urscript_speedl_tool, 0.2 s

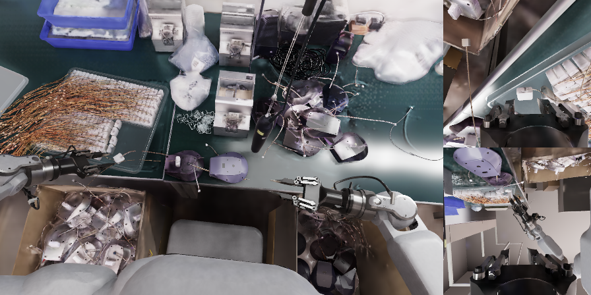R 139 681 137, -97 5 22, -22 -3 -97, 29. L -386 848 265, 54 74 39, -58 0 81, 38. Camera 890, 0 94 34, 100 0 0

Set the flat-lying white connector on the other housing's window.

speedl(in_tool([0.000, 0.000, 0.000, 0.00, 0.00, 0.00]), a=5) # right
rq_move(168) # right
speedl(in_tool([0.005, -0.001, 0.024, -0.08, -0.01, -0.09]), a=5) # left
rq_move(143) # left
